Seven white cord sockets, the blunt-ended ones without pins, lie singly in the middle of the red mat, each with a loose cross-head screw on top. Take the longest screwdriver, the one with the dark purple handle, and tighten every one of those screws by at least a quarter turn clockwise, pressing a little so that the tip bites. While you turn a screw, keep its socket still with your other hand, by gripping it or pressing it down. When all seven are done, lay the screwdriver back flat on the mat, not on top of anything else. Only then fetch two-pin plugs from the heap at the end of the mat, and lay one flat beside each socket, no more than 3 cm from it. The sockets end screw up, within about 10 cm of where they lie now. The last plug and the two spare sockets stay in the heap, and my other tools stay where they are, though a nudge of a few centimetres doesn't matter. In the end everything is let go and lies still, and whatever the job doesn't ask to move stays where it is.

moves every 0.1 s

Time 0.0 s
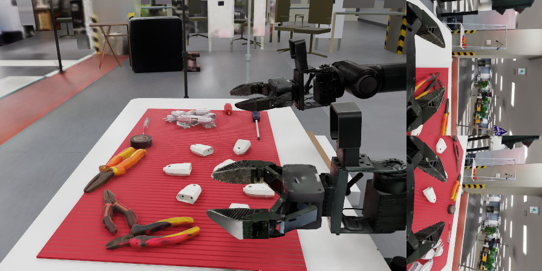C522 R512568477401513493492497600095e661543494 L496569364400504509509496600095e644544363

R503502506501496498500 L500501507499501499500
R506504512503493497500 L501503515499503498500
R511506530507487495490e504492561 L501505533498506496493e499495484
R516510538509481492490e502485580 L502509545497509494493e497494480
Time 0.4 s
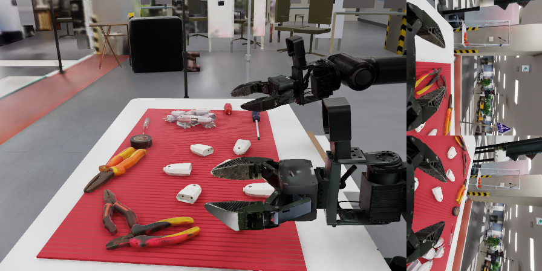C522 R516571483405521478476494597092e662541509 L496571373401509514514498599092e643543360

R517509547512478491483 L503509556496512494489
R518509546511477490488 L503509556496511494491
R518509550511478490485 L501507556496510494489
R518512550511478490489 L501507556497510494492
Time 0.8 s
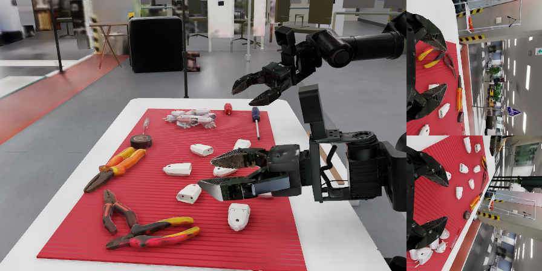C522 R524575500422539450442487580074e658530537 L497576395406520527528501596080e640543358

R518513550511478490485 L501506556497511494490e482501495
R517512551511478490489 L502507556496511494493e479501495
R516511550511478491488 L502506556496511494490
R516512550511478491493 L502506557496511494492
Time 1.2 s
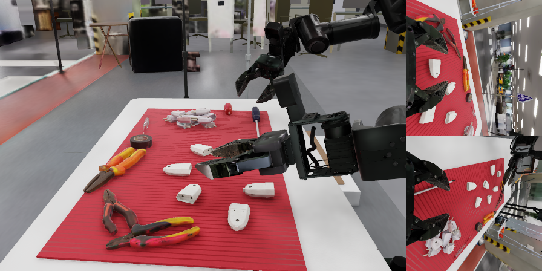C522 R533580519450557435416487553060e648519553 L498580417414531540543503590070e633544359

R517513549511478490495 L500505556497511494490
R517513549510478489500 L501505558497511494493
R515512547510479490500 L501507556496510494494
R513511545510480491500 L501507557497510494500
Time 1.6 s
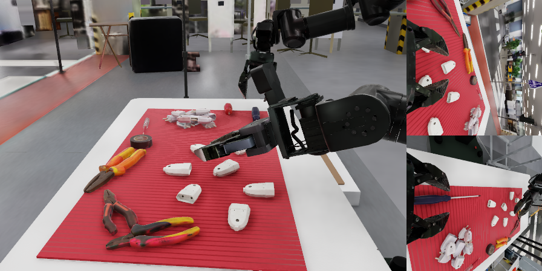C522 R541585535480571432403494523056e633514558 L498583437422541548554503584062e623545364

R508507533507486494500 L501507557497511494500e463498515
R502504521504492496500 L501507556496511494500e460495515
R502503509502496498500 L501507552496510495500
R498500502 L501506552497510495500
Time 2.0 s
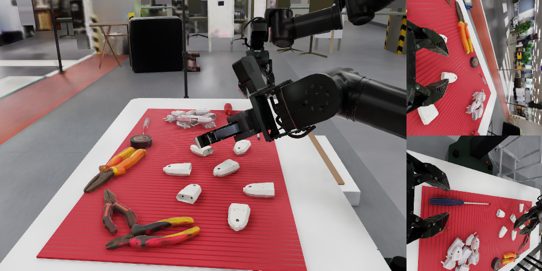C522 R544587545495577436400500508056e621513556 L499587459434550557566502575060e609544371

L502506538498507495500
L499502524498504497500
Re499494504 L500502511e486494499
Re499494504 L500499505e491496495
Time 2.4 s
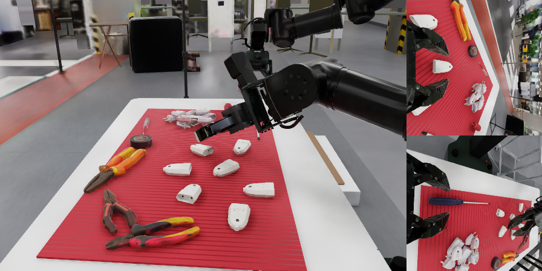C522 R544588545494576436400499508056e621513557 L500589471441554560571499570060e601542377

R501500502 L499501498
hold
hold
hold
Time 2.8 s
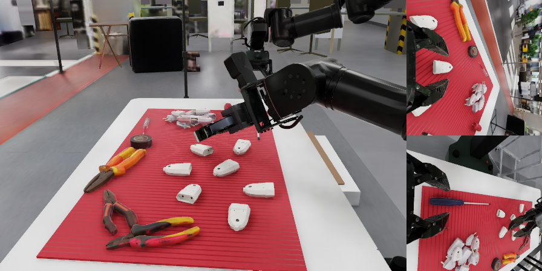C522 R544588545495577436400500507056e621512557 L500589470441554560571500570060e600542376

hold
hold
hold
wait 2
R501505500500500500495
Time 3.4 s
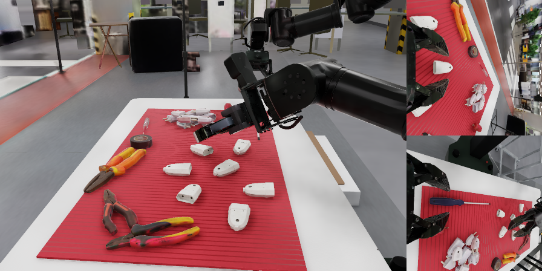C522 R544588546495577436400499508056e620512557 L500589470441555560571500570060e600542376

R501511499
R501518497499501499494
R500522497
R500521499
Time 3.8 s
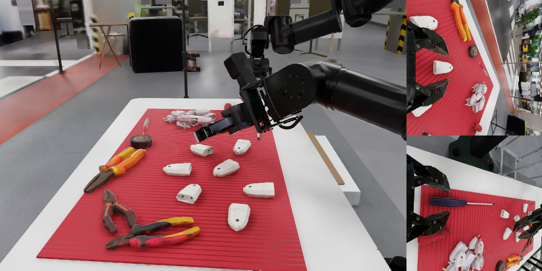C522 R544595545495576436400500508050e617515554 L500589470441555560571500570060e600542376

R499518499
R499514499
R499510498
R500505499500500500460
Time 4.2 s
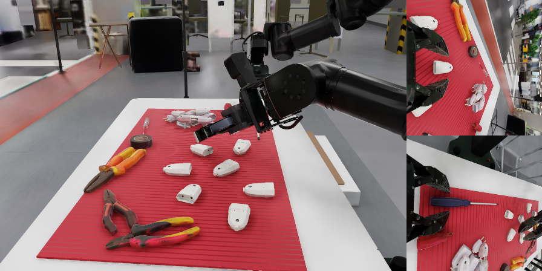C522 R544600545494576436400500509046e613517551 L500589470441555560571500570060e600542376

R500502499500500500460
R500501498500500500460
R500501498500500500475
R500501499500500500475
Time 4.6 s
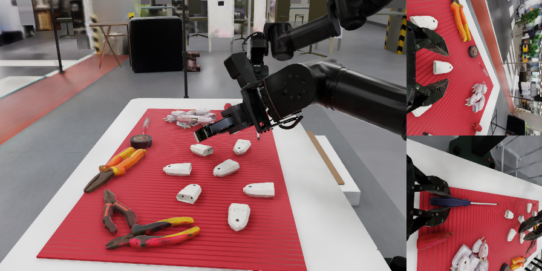C522 R544600545494576436400500509025e613517551 L500589470441555560571500570060e600542376

R500501499500500500475
R500498499
R500495499
R500486499
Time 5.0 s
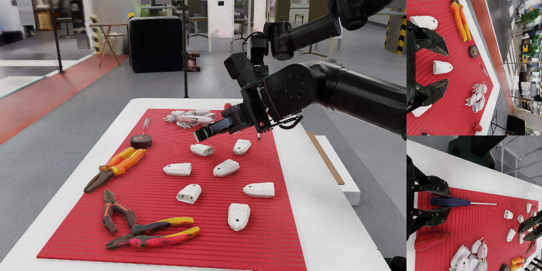C522 R544599544495576436400500509025e615516552 L500589470441555560571500570060e600542376

R499478502
R500475502e514484516
R501476501e513482516
R503484501
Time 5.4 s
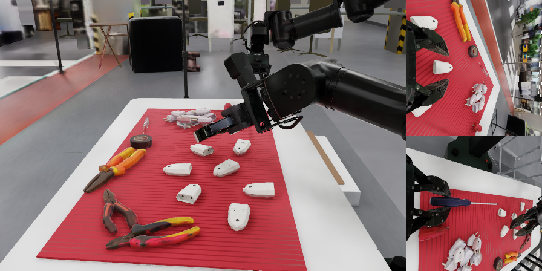C522 R543590545494576436400500509025e620512557 L500589470441555560571500570060e600542376

R502490500
R501495501
R500496501
R500498501
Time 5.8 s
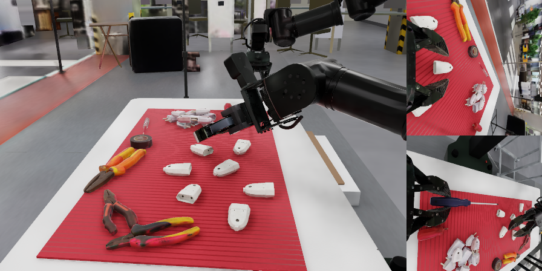C522 R544588545495576436400500509025e621510558 L500589470441555560571500570060e600542376

R499498502
R499498502
R500498500
hold
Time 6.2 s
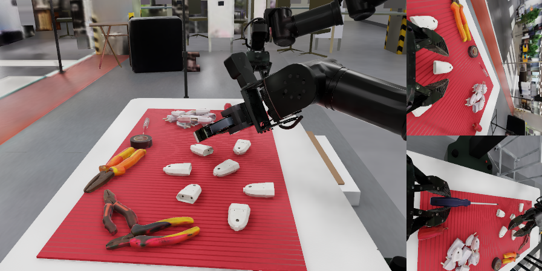C522 R544588545495576436400500508025e621510559 L500589470441555560571500570060e600542376

hold
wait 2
R496495499502498504490
R492491497503496508490 L500501500
R485482494506492516490
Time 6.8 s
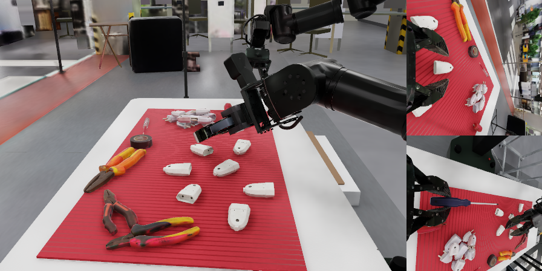C522 R541585544489578438401490504025e623508560 L500589470441555560571500570060e600542376

R479475491509489523490 L499500500e493496493
R476469489511487527490 Le491495491
R476469488511487527490
R477469487511486527490
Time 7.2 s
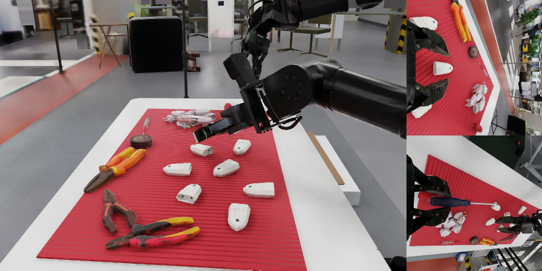C522 R530572540468578447413453483025e629501564 L499589470441555560571501570060e598541374

R476469488511486528490
R476469487511486528490
R476469487511486527490 Le492495492
R480472482509483525490 Le491495491
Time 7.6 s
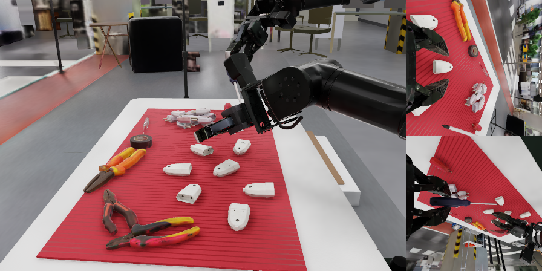C522 R520560535448569450445428457025e630499565 L500589470441555560571500570060e597540373

R483474477507480523490 L499500498
R486478473506477520490
R487480472506475519490
R487481470506474519490
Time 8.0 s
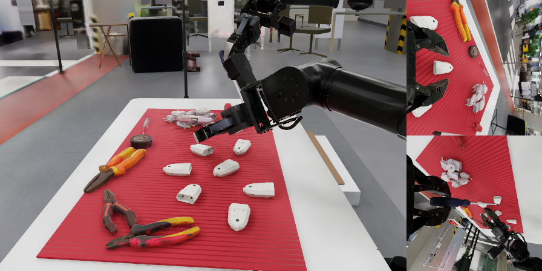C522 R516553525449561439482423439025e623502563 L499589470441555560571500570060e596540372

R487479469506474518490
R488478469506474518490 Le493495493
R489478467506473519490 Le492495493
R491481465506472518490e478485498
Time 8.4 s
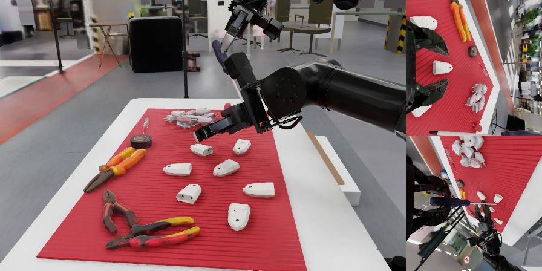C522 R511544511461553425534432435025e610501560 L499589470441554560571500570060e595538371

R492484465507472518490e478485497
R494486469508473518490
R493485468507473517490
R493485466507472517490
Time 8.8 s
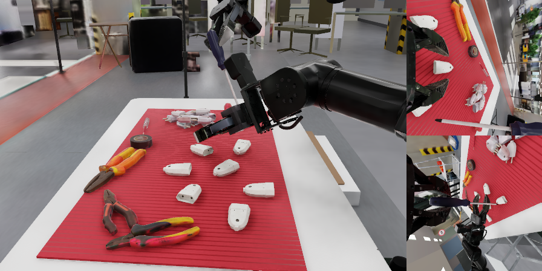C522 R507537499479553418574453451025e601497557 L500589470441555560571500570060e594538370

R492485467507473518490
R492486469507473518490 Le494496495
R492486469507473517490 Le494495495
R491485469507474517490
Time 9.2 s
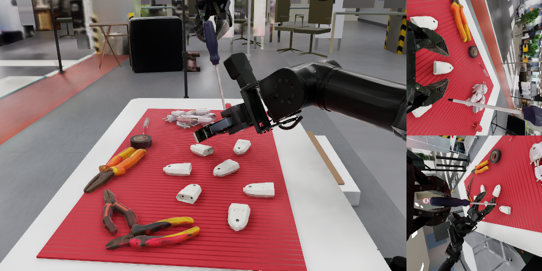C522 R504530486498559419597480483025e590494550 L499589470441555560571500570060e593537369

R491485469507474518490
R492486471507475517490e472482479
R492486473506476516490e472478478
R493490482505482511490
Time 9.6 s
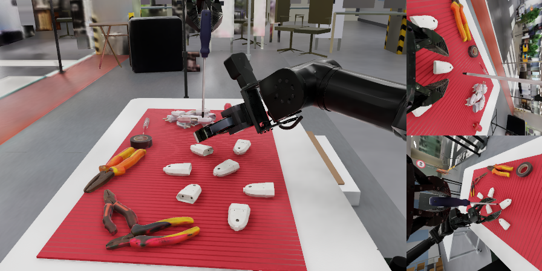C522 R502525475509566425599503515025e580489542 L500589470441555560571500570060e593537369

R495495488504489507490
R497499495502496503490
R499500498e498494500 Le496497497
Re500495501 Le496497497
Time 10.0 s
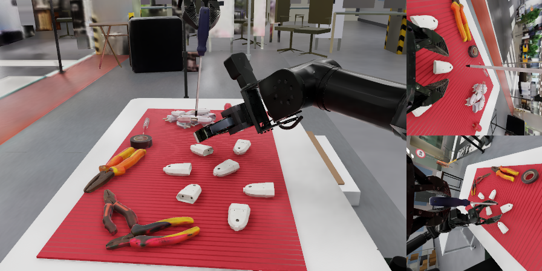C522 R501523472512568428597508525025e576487539 L500589470441555560571500570060e592537369

hold
hold
hold
hold
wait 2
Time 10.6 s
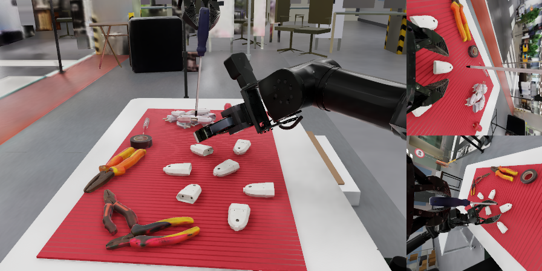C522 R501523472512569428597508524025e576486539 L500589470441555560571500570060e592536368

hold
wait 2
L500509500
L499517501
L502520502
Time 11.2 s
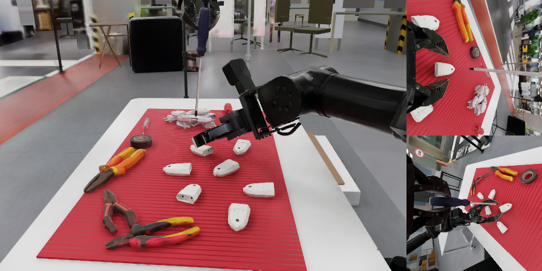C522 R501524472512569428597508524025e576486539 L499593470441554560571500570060e592537369

Re500489503 L503519503
Re500487504 L503515502
R500502503502500500490 L503511502
R500506500 L502505502500501500466
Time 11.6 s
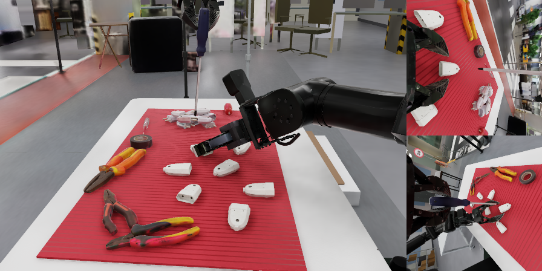C522 R500524473512569429597508524025e576484540 L499598470441555560571500570056e593537371

R500511499 L502501502500501500466
R500515499 L501500502500500500475
R500516498501500500490e500493502 L501500502500500500490e495497497
R500516498e499492502 L500499502501504500490e491493494
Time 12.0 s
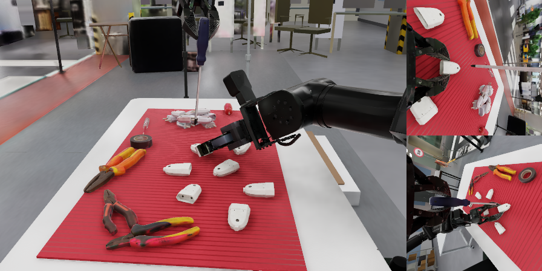C522 R500530472512569429596509525025e576485539 L500598471442554561572500569037e591536370

R500515503 L498500499500508500490
R500515503 L495500496499515500490
R500516501 L494499497500521501490
R500516500 L490500492499522501490
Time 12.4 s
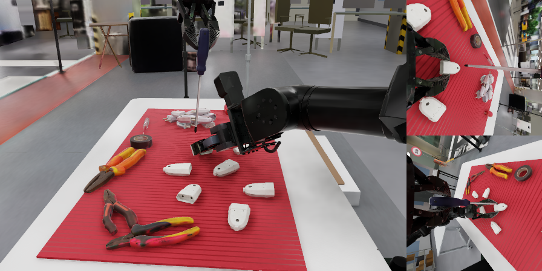C522 R500536473512570429597508525025e576486539 L499598471460554574588499548037e585531368

R500515499e499496500 L491501493499522501490
R500513500e499493500 L490500495499516501490
R499510502 L493500497499510500490
R499504501 L497500500500504500490
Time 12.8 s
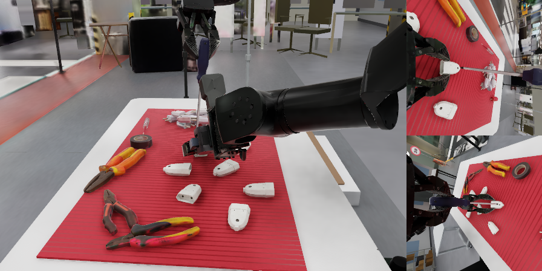C522 R501540473512570430596508525025e575486538 L497598469477555580596500528037e577526372

L497500501
L500499502
L500499502
hold
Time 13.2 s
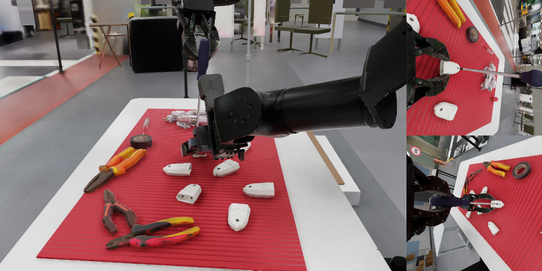C522 R501541472512570429597508525025e575485538 L497598469477555580596500528037e577526372

hold
hold
hold
hold
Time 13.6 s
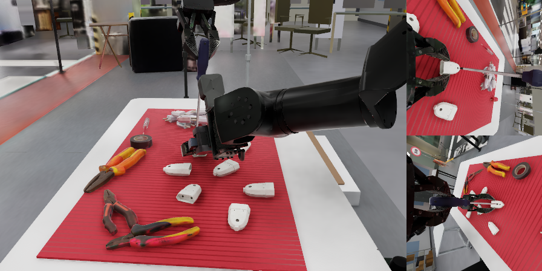C522 R500540472512570429597508525025e575485539 L497598469477554580596500528037e577526372

hold
R500502501
R500504503
R500505503
R500505502
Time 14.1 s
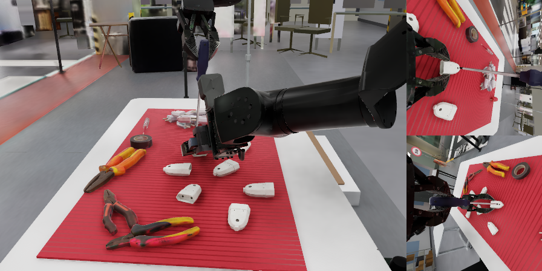C522 R500541473512570429597509525025e576485539 L497598469476554581596500528037e577526372

R500503501
Re500496501
Re500495501
hold
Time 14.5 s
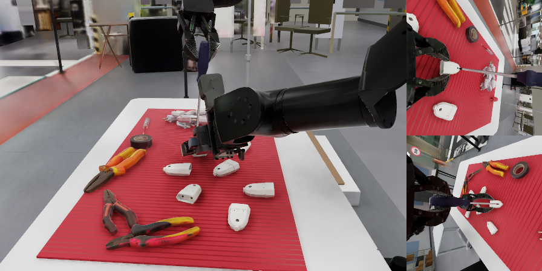C522 R500542473512570429597508525025e575484539 L497598469476554581596500528037e577526372

hold
hold
hold
hold
R500501499
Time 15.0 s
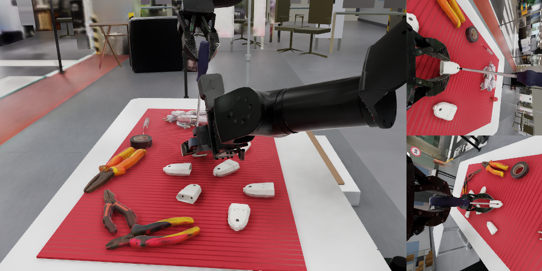C522 R500542473512570429597508525025e575484539 L497598469476554581596500528037e577526372

R500502499
R500503500
R500504500
R501504500
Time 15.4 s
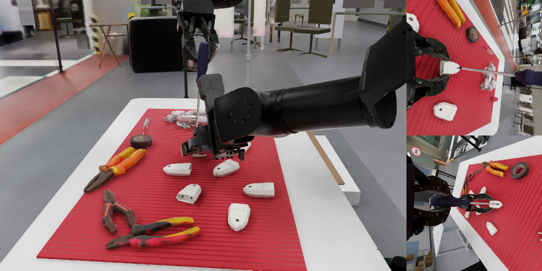C522 R500542473512570429597509525025e575485539 L497598469476554580596500528037e577526372

R501503500
R501503500
R501502500
R501502500
R501502501
R501502501
R501502501
R501502500
R501502501
R501502501
R500502501
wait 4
R500502501501504500490
R499503502500508500490
R500503503499513500490
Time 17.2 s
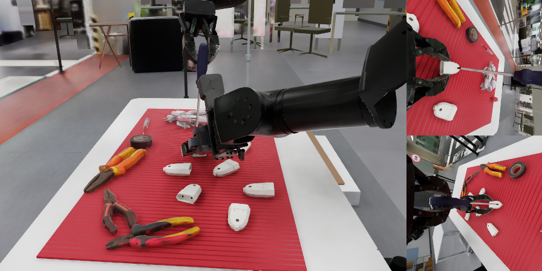C522 R500543473505569428598509516025e578484542 L497598469476554580596500528037e577526372

R499502502499517500490
R501502501499517500490
R502502501499517500490
R502502501499517499490
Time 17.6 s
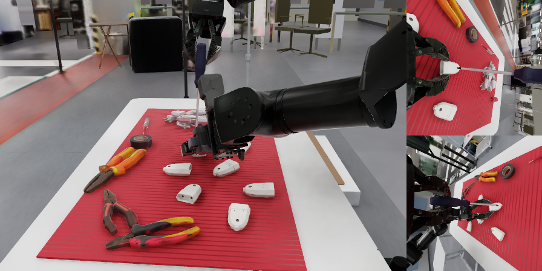C522 R498543473486567427599509489025e587483551 L497598469476554580596500528037e577526372

R502502501499517499490
R502502501499518499490
R502502501499518499490
R502502501499517499490
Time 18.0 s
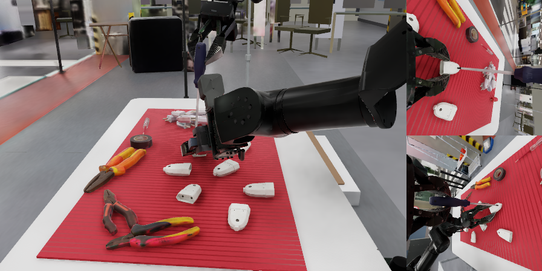C522 R498543474466566432592508462025e593482557 L497598469476554580596500528037e577526372

R502502501499517499490
R502502501498518499490
R503502501498518499490
R503502501499517499490
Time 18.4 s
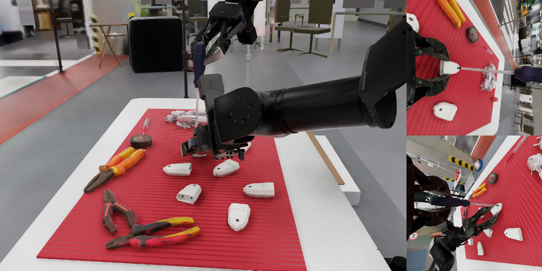C522 R497543474449564442578507438025e597483559 L497598469476554581596500528037e577526372

R503502500499517499490
R503502500498517499490
R503502500498517498490
R502502500498517498490
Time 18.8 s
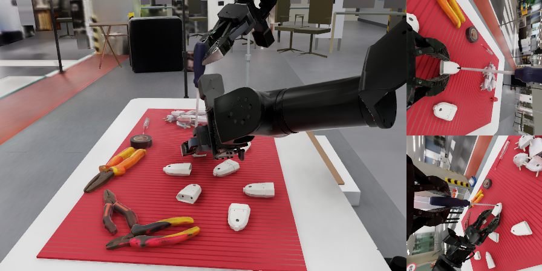C522 R497543475436563457559504419025e598485559 L497598469476554581596500528037e577526372

R502502499499517499490
R503502498499517499490
R503502498498517499490
R502502499498517499490
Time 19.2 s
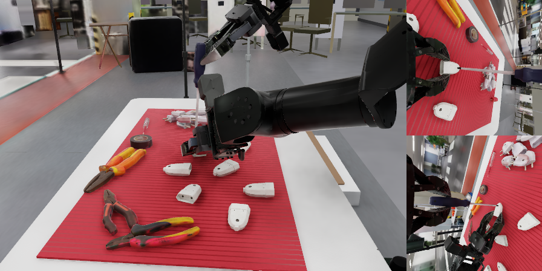C522 R497543476426562474535502406025e597489557 L497598469476554581596500528037e577526372

R502502498498517499490
R502502498498517499490e492519488
R503502498498517499490e492521486
R502502498497517499490
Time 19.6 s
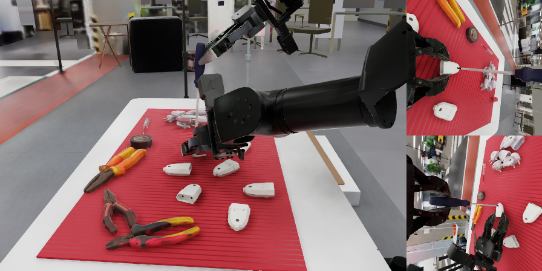C522 R497543477422562494508500400025e593496552 L497598469476554581596500528037e577526372

R502502498497517499490
R502502497497517499490
R502502497497517498490
R501501496498510499490
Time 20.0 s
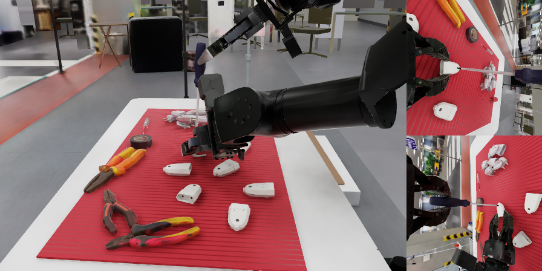C522 R497543477423562511484497401025e589502546 L497598469476554581596500528037e577526372

R500499496
hold
hold
hold
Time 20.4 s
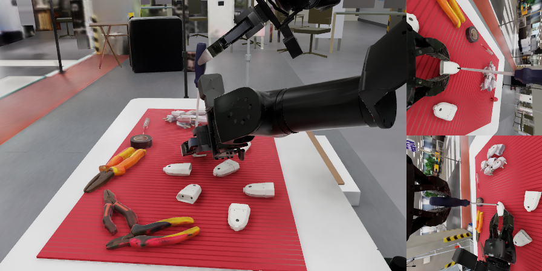C522 R497543477423563512483497402025e588503545 L497598469476554581596500528037e577526372

hold
hold
hold
hold
R499498499
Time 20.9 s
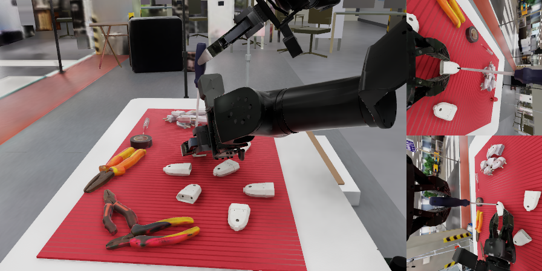C522 R497543477423563512483497402025e588502545 L497598469476554581596500528037e577526372

R499496500
R499492500
R499488501
R499481501501492501490
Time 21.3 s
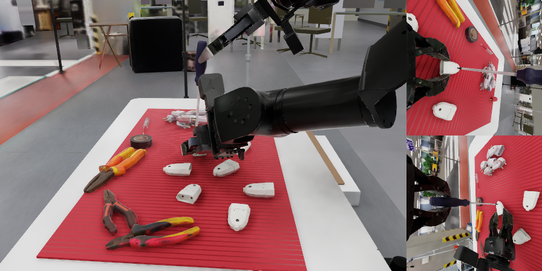C522 R498542476424564509486497401025e588501546 L497598469476554581596500528037e577526372

R499477500501484502490
R496478505501487503490 L500501499500500500527
R497483504501491503490 L500501499500500500527
R498482502502487503490 L500497499500500500522
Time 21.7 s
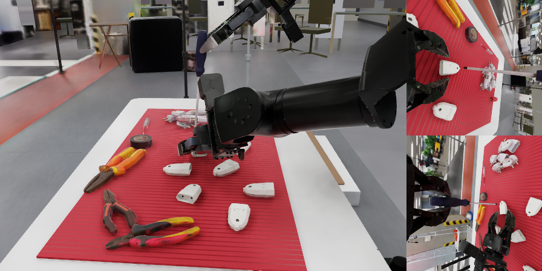C522 R498536476422563496503498400025e591495551 L497598469476554581596500528055e577526372

R498478502502482503490 L500492500500500500509
R496475504502482503490 L499482498500499500500
R495475503502482503490 L497474496500497501500
R492481496502482504490 L494478490500488501500
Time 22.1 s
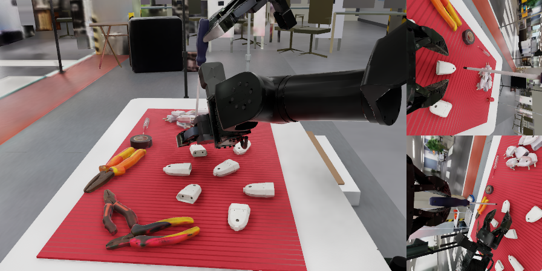C522 R498529473426562472536501407025e595486557 L496591468472555579594500533063e578525367

R489487489502483504490 L494486485500480501500
R489495480502483503490 L497496480500476500500
R488498475502483503490 L496499478501473500500
R489501473502482502490 L496500477501471499500
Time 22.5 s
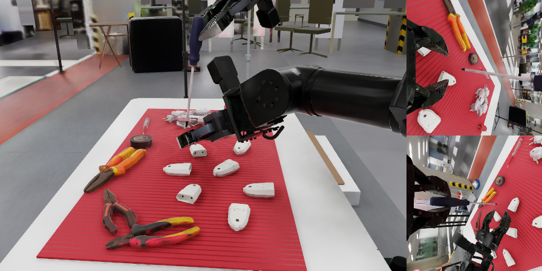C522 R495528464434560455560505420025e591484555 L492589459444555562575502567063e587531361

R488500473502482502490 L496501477501471499500
R487500474502482502490 L495499480502471500500
R487501474502482503490 L496501480502471499500
R487501474502483503490e481501481 L497502480501472499500
